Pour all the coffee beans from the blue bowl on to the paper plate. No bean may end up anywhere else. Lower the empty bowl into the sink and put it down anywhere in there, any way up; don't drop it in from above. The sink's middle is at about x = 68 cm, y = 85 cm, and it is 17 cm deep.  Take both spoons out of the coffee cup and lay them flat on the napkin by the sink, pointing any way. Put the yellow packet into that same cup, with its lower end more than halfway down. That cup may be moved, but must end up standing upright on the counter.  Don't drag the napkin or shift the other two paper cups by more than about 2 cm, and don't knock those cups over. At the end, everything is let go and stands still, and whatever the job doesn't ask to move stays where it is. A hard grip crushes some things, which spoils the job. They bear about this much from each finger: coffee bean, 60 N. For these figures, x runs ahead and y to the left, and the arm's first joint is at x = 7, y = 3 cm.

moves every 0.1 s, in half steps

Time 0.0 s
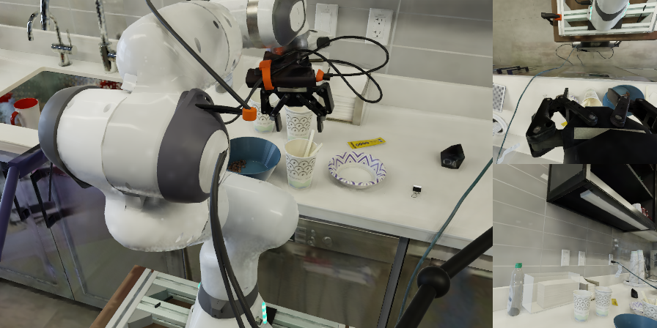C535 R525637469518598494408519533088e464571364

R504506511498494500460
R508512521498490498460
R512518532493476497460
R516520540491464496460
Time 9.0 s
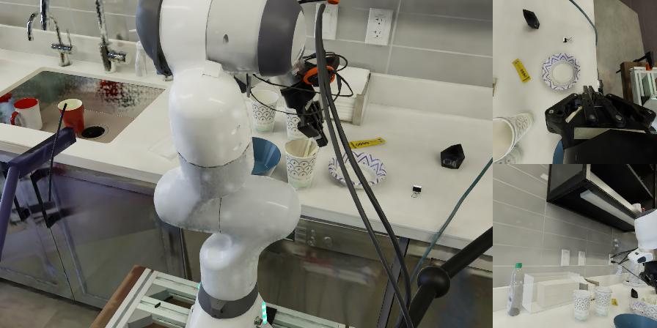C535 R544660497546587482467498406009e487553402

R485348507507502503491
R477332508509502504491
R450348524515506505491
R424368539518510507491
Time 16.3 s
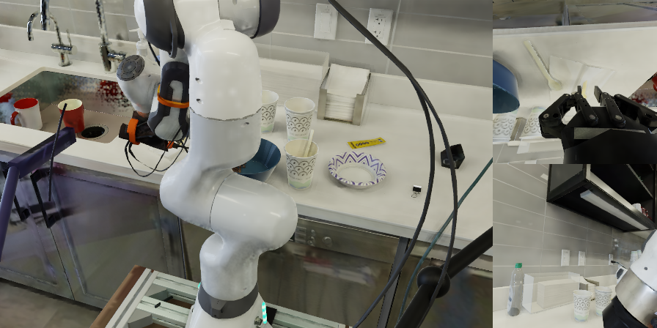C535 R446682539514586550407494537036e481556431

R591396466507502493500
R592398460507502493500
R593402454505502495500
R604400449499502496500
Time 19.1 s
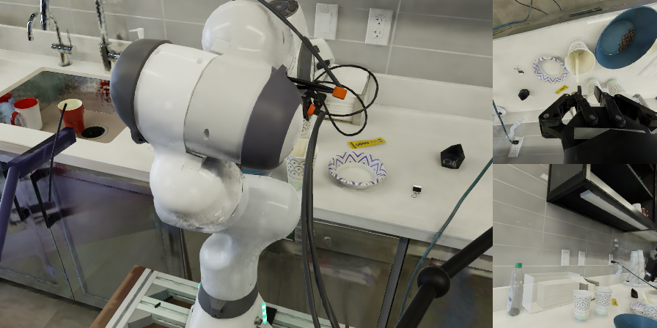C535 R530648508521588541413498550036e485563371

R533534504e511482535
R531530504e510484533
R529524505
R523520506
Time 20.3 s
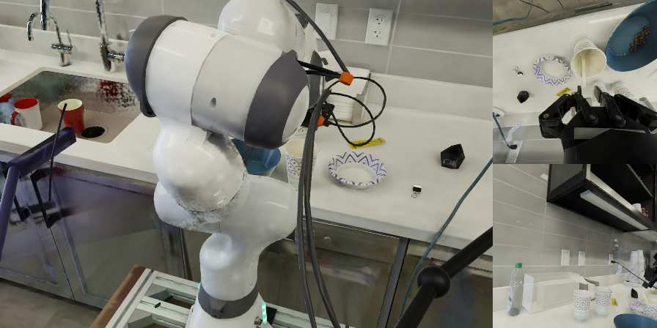C535 R536655509522588541413499549036e487560378

R510500498
R506500499
hold
hold
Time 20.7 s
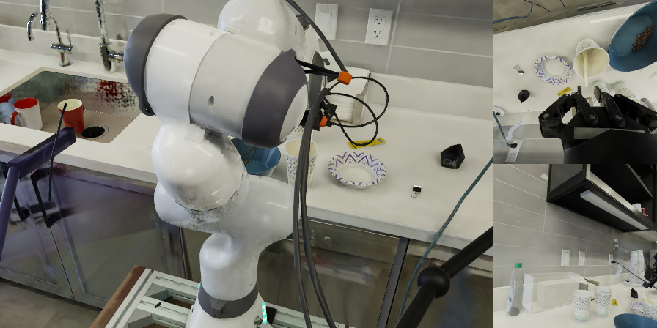C535 R537655509522588541412500548036e487560379

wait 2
R501508504
R502514508
R502528512
R505534513
R505538513
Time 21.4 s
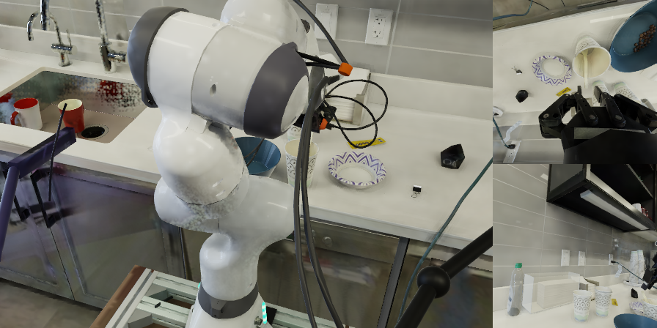C535 R537658510522588542412500548036e487559381

R504528509
R503524507
R503518507
R503518507
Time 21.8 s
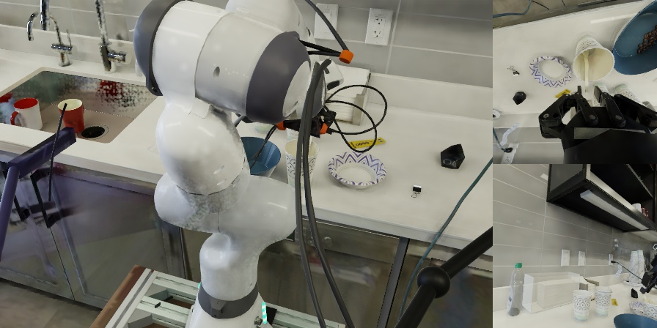C535 R538662512522588541412500547036e488557387

R503518507
R504520509
R503516507
R503512506500506502500
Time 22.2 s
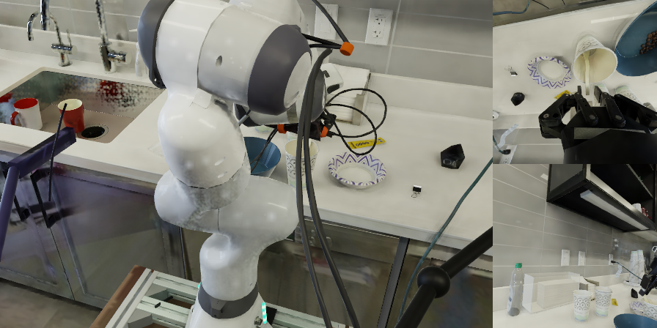C535 R538664512522588541411500546036e489556390

R501506504500506502500
R501500504500506500500
R501498504
R501496504
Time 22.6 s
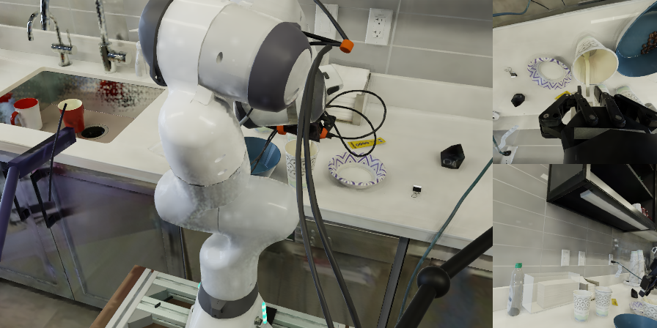C535 R538665512522588541412500547036e489555391

R501496504
R501498504
hold
hold
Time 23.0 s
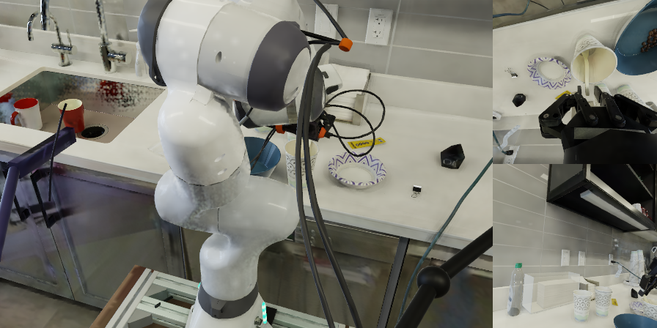C535 R538665513523588541413500549036e489555391

hold
hold
hold
hold
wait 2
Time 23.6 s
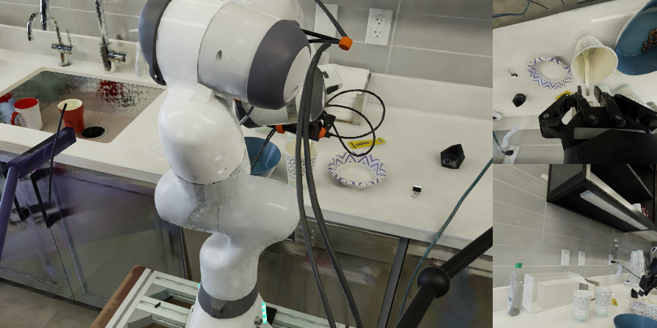C535 R539665513523588541413500549036e489555391

R500498498500500500464
R500498498500500500464
R500498498500500500467
R500498498500500500476
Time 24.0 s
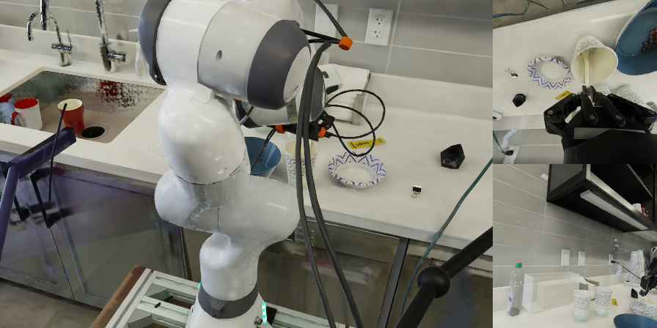C535 R539665513523588541413500549011e489555391

R500500498500500500486
R500498498500500500491
R500500498500500500491
R500500498500500500491
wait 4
R500480498
R500462498
R498418500
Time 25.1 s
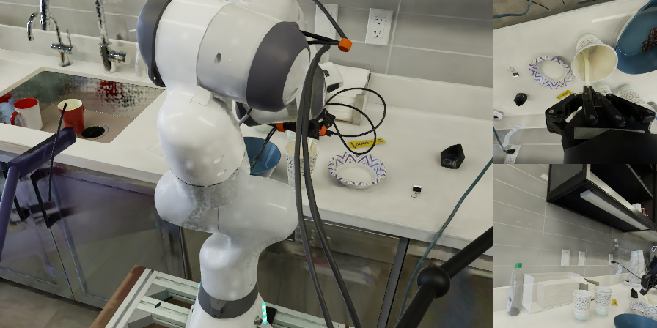C535 R539663513524588540413501550008e488556389

R496380501
R485356515495498507492
R473348528488496512492
R454380548479494520492
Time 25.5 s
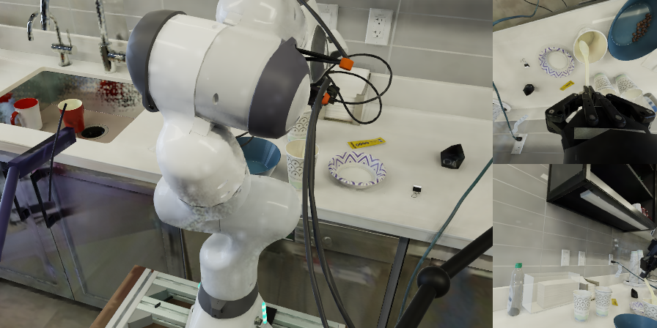C535 R540643514524590537414502551008e488559381

R442418566472494524492
R441458573472494524492
R436496582468494523492
R433522584466494523492
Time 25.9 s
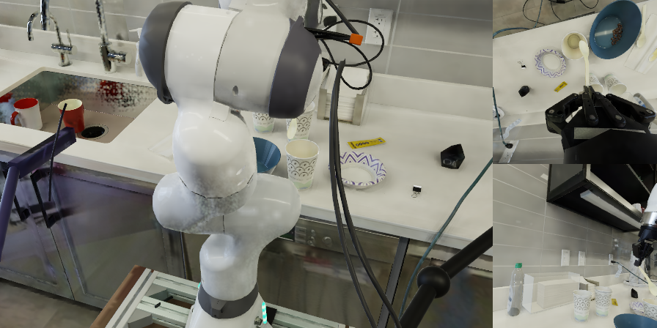C535 R533634519516595528414500551008e491557386

R434534582466496523492
R430540581466496523492
R428544579466496523492
R427546575468496523492
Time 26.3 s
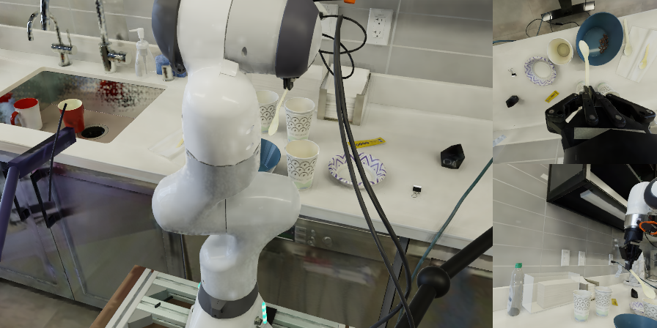C535 R522639528506599510414500551008e493554406

R425548576468496523492
R423552574468496523492
R421552574470496522492
R440540560477496519492
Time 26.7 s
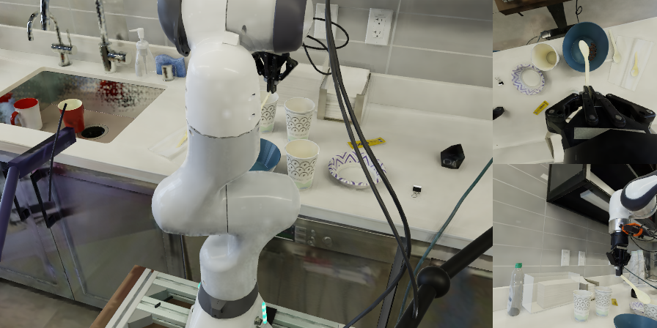C535 R512645536497600495414500551008e492554423

R440542560479496518492
R436544559477496519492
R424548561476496521492
R437540555481496518492
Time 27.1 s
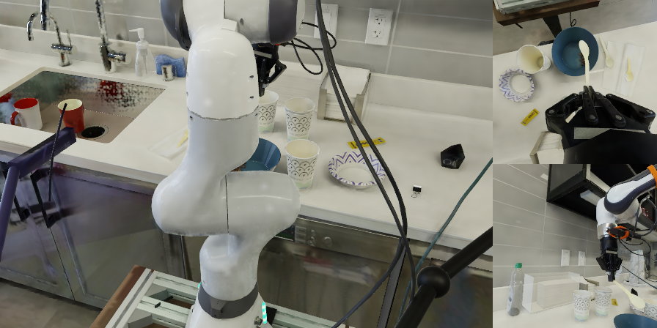C535 R504651541490598484414500551008e491557436

R436546559481496516492
R432550560481496518492
R422554562477496519492
R437544553483496516492
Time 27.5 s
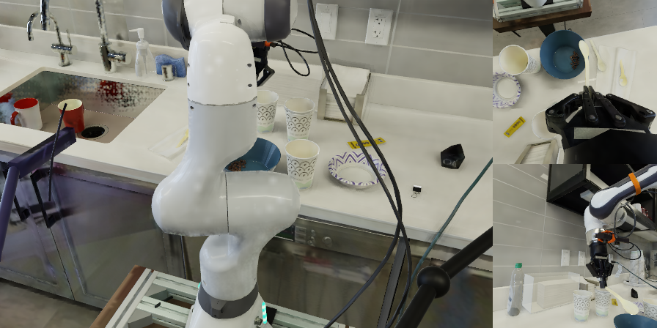C535 R497656546485596476414499551008e489561447

R436550557483498516492
R432552558483500516492
R424556561481500518492
R439546553484500513492
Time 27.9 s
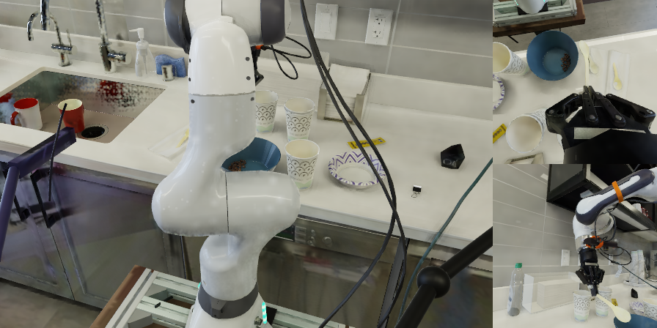C535 R488663552479592466413499550008e488569460

R437552555484500513492
R436556557484502513492
R426562561483502516492
R441552552486502513492
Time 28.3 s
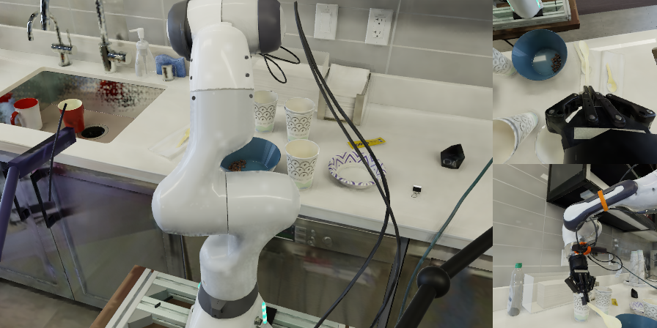C535 R480669557476588459413499550008e487578470

R443562552488502512492
R445570551488502511492
R440572550488502512492
R449562544490502510492
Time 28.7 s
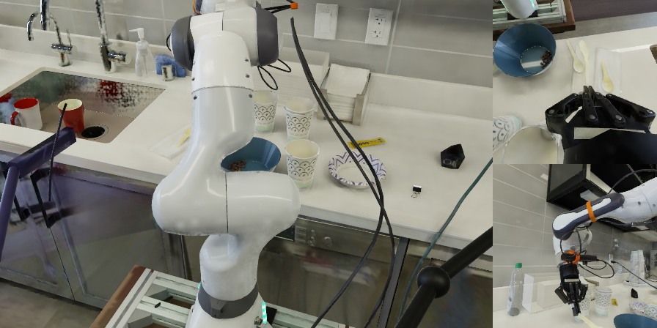C535 R474677561473585454413499550008e486588478

R458564537494502509492
R467558531497502507492
R472552524497504507492
R474546521499504506492
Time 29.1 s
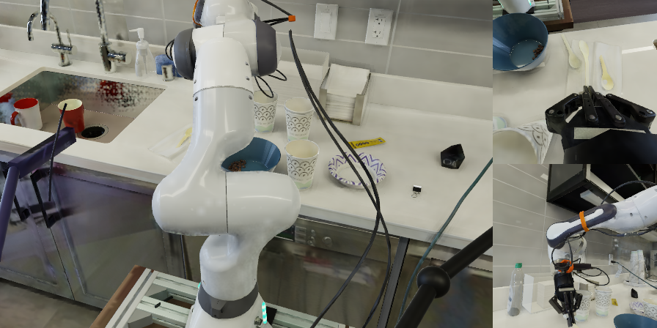C535 R472685564472583452413500549008e486595483

R473542519499504506492
R475538519501504506492
R475536519501504506492
R475534519501504506492
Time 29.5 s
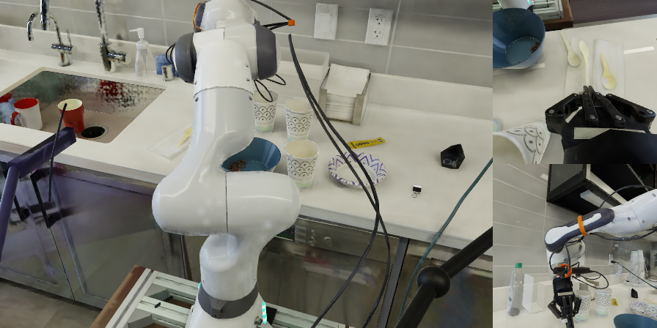C535 R472688564472582451413500550008e486598484

R473534519501504506492
R473536519501504506492
R475532519503504506492
R477526519503504506492
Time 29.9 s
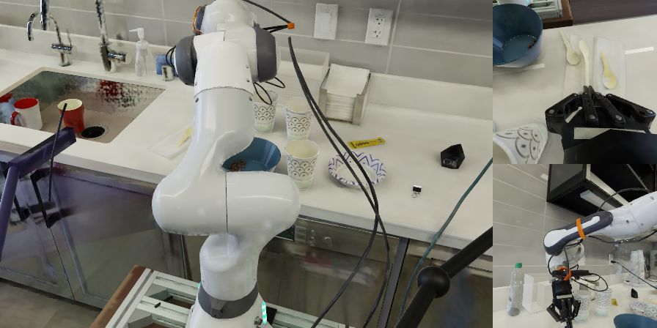C535 R471690564472582450413500549008e486600485

R477520519503504506492
R479516516503504506492
R479516516503504506492
R478518514503504506492
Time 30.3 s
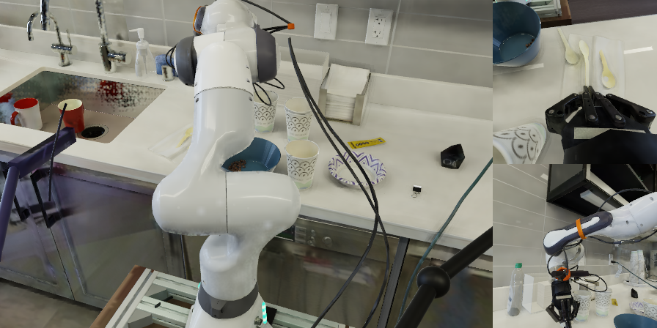C535 R470691565471582451413499550008e486600485

R482516512
R487514509
R493508505
R496502503
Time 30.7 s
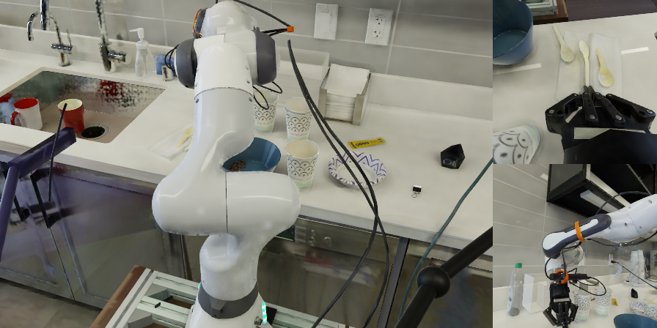C535 R468693566469582452414497551008e486602486

hold
R500496500
hold
hold
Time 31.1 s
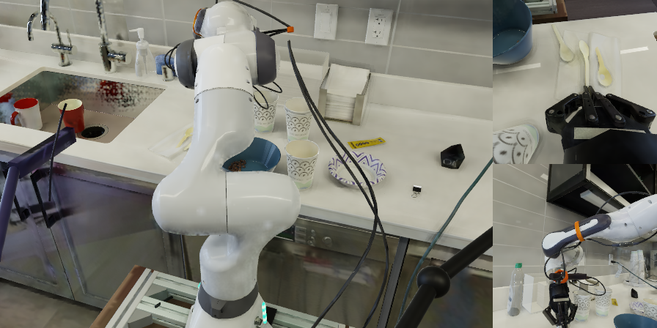C535 R468693567469582453414497551008e486602486

hold
hold
R501498496
R501498496
R504498497
R504498497
R504498497
R504498497
R504498497
R501498496
R501498496
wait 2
R499498496498498500528
R499498496498498500528
R502480498500498500527
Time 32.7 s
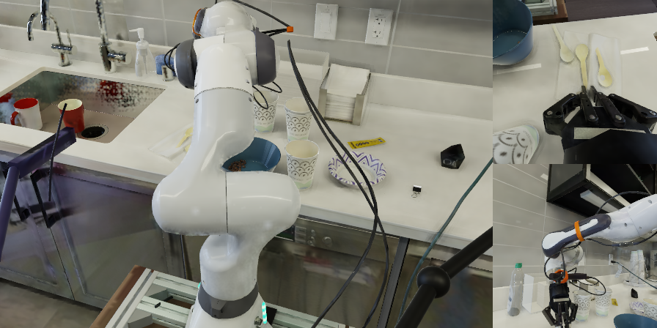C535 R468693566469582452414497551022e486602486

R502464500500500500518
R522428496502502498509
R539398490501504496500
R566380483504512491500
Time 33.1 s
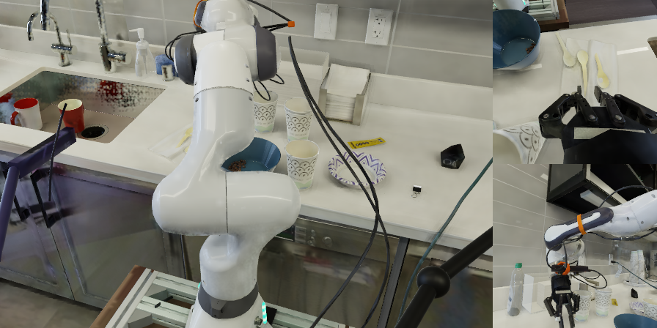C535 R471684566469583453415498552036e487597483

R583374476506518487500
R599382467507524482500
R604390460506526480500
R600416460507526482500
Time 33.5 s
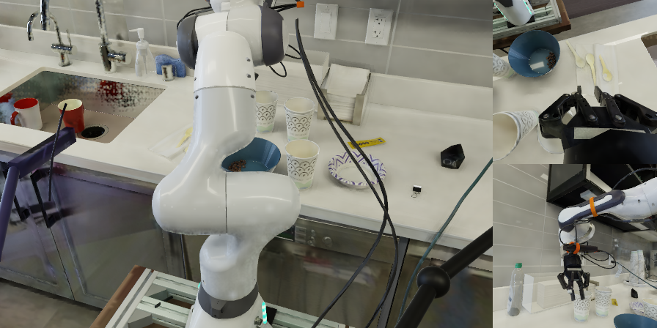C535 R485665564471587459421503561036e490586476

R593438464507524484500
R586458471508522486500
R588484481508520486500
R591500486508520486500
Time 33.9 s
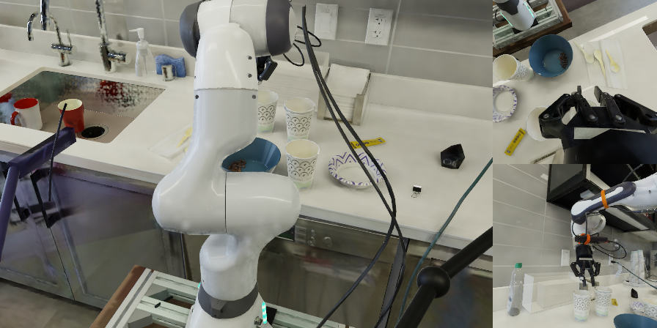C535 R499657560473590465429506570036e493578469

R594510492508520488500
R597518496508518488500
R599520497510518488500
R599520497510518488500
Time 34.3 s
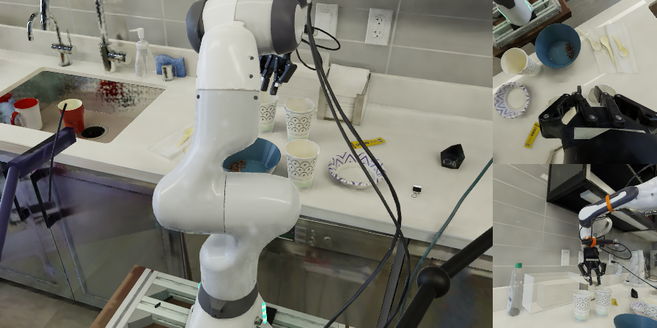C535 R512658559474592470436507576036e495576467

R567514499506512491500
R567508497506512491500
R573506500508512490500
R587504499508514490500
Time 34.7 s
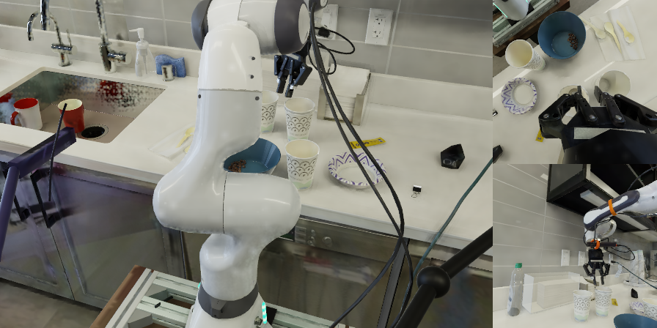C535 R525660558475594475443507582036e498575466

R569504499507510493500
R573500498507510493500
R577498499508510490500
R589496499508512490500
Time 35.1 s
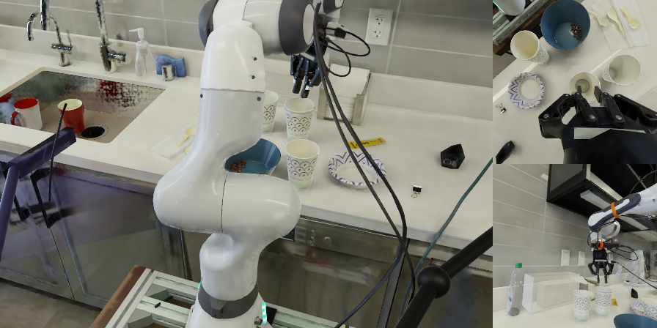C535 R534659557476595478448507585036e501575465

R569496501507508493500
R573494500507508493500
R578494503507508493500
R592492503509510492500
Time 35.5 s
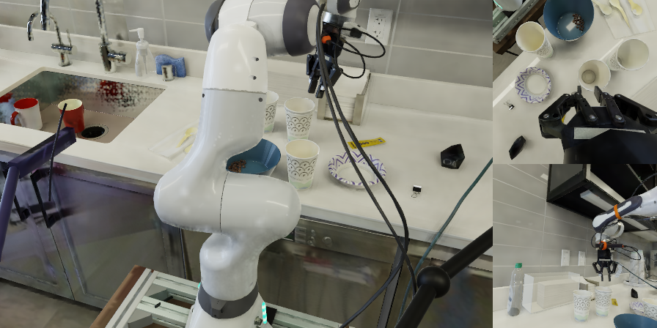C535 R546658554477596482455506589036e504575464

R573494506507506493500
R579498507507506493500
R583504510507506493500
R596510512507508493500
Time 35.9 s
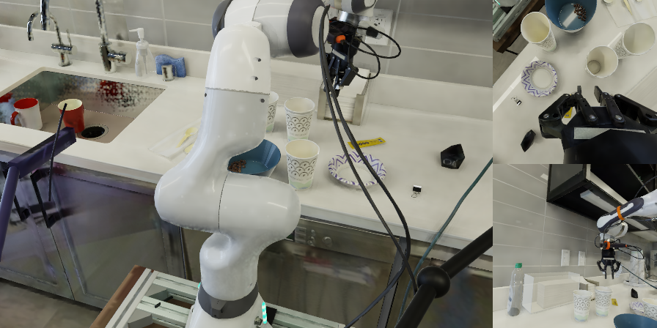C535 R557656552479597485460505592036e507575463

R578512513507504495500
R583526517507504495500
R585536518507504495500
R594542521507506495500
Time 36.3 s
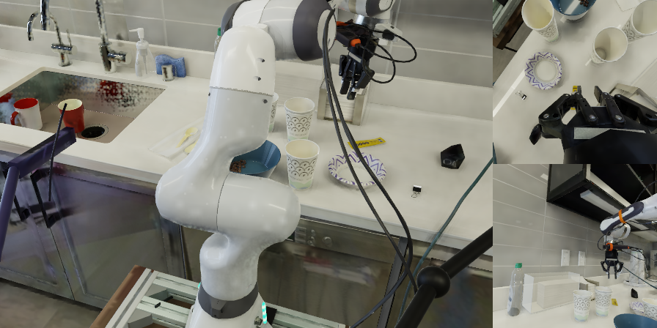C535 R568658551481597488466505594036e511577463

R574536522507502497500
R572546523507502497500
R570556525507504497500
R576568524509504496500
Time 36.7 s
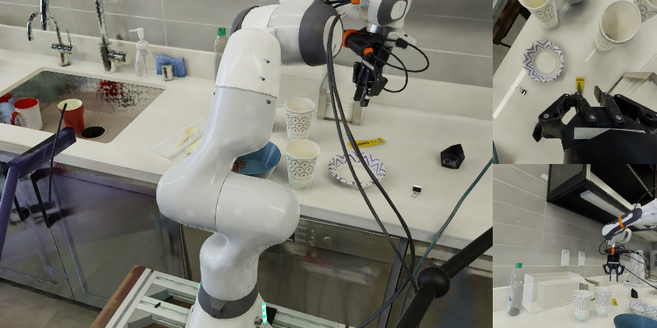C535 R578664550482598490470504595036e515580465

R579580521507504497500
R579586519508502498500
R573584520508502498500
R558566524508500498500
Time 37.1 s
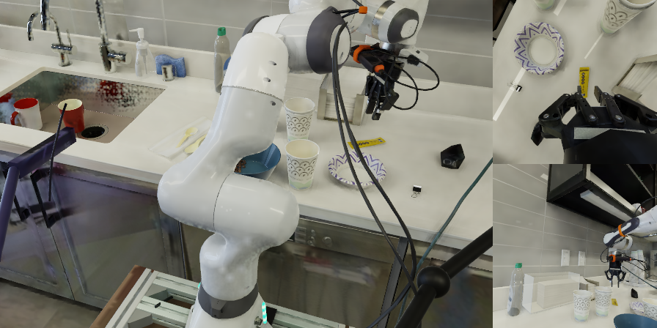C535 R587675549482598492474503596036e519586468

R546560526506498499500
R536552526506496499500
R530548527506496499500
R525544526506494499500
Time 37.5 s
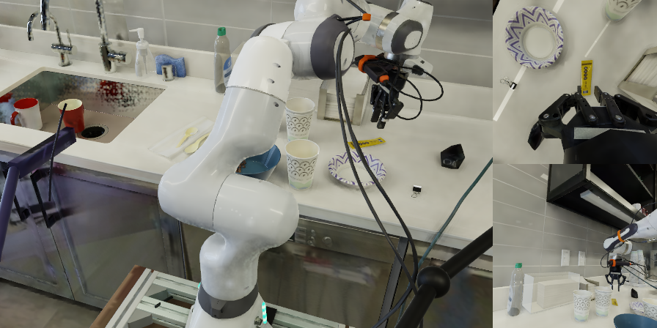C535 R591680549483598492475503597036e521589469

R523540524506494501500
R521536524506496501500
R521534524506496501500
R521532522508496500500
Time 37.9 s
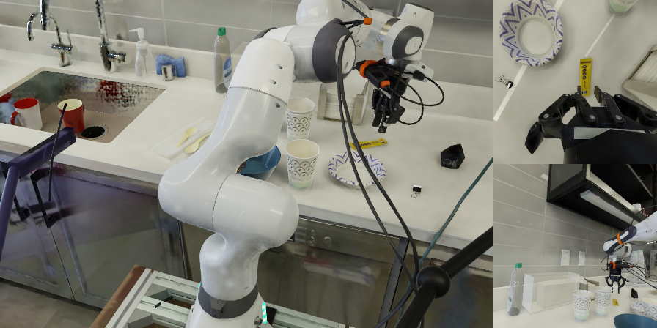C535 R593685549483598492475504597036e522592471

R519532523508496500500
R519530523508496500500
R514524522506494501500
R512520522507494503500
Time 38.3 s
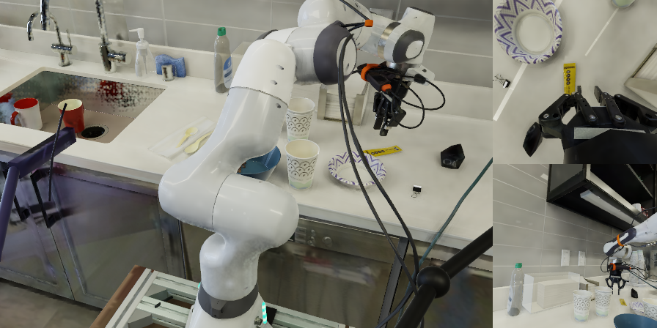C535 R594687549484598492475503597036e523593471

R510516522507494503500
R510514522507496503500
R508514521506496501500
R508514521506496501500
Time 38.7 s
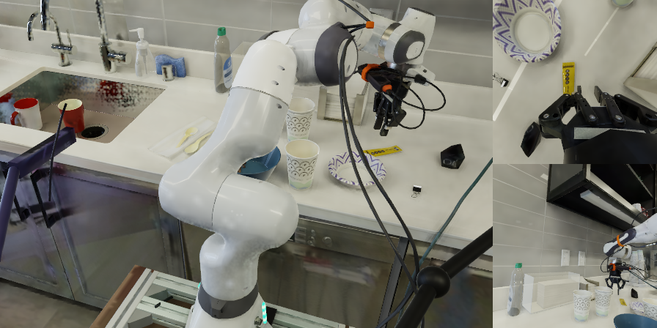C535 R594687550483598493475502597036e524594471

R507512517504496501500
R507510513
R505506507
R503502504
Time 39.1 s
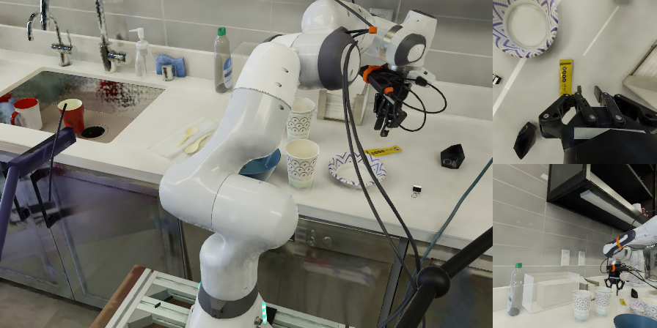C535 R595689552483598495473501596036e525596472

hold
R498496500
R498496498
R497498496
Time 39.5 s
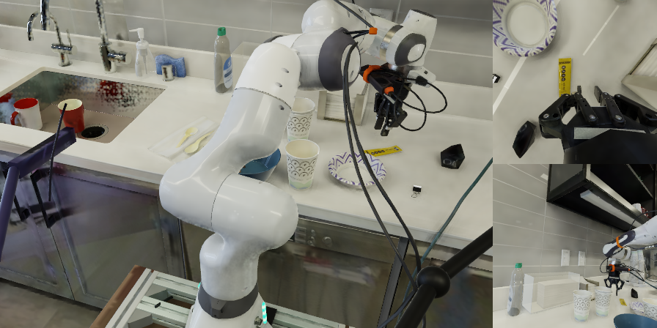C535 R596689553483598495473500596036e525596472

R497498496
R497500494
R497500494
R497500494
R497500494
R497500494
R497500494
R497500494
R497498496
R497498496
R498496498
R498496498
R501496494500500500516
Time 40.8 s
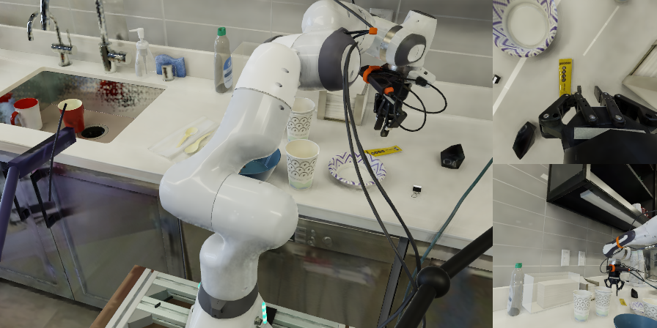C535 R596689552483598495473501596036e525596472

R506496489500500502516
R508496486500500502513
R509496484499500504500
R511494482
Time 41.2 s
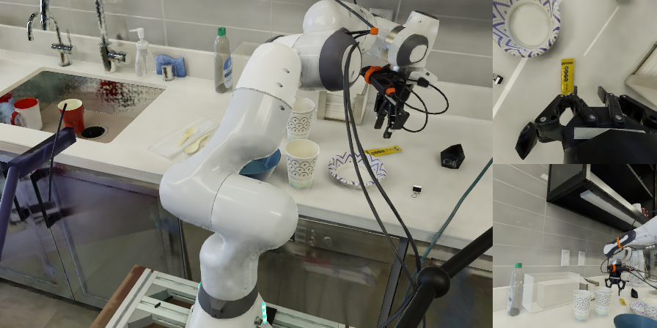C535 R596689551482598494474501596052e526596471

R511494484499500506500
R513492485500498508500
R514490487500498508500
R517490491502498508500
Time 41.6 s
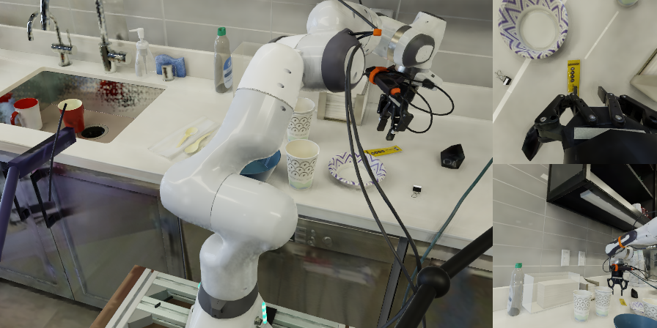C535 R597688547479597492474502597052e527596470

R514496499503498506500
R515500501503498506500
R515502501502498508500
R515502501502498508500
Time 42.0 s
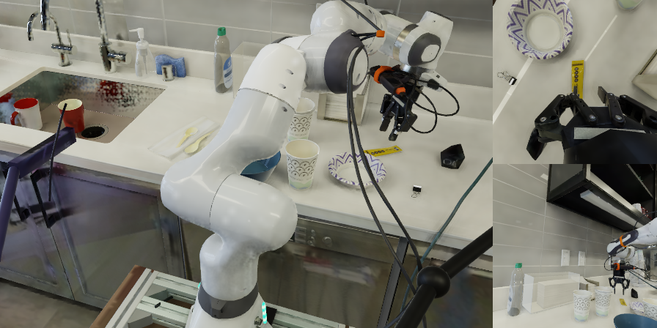C535 R598687544475597492475502597052e529597469

R518504501502498508500
R522506500502498508500
R522508500502498508500
R519508504501498506500
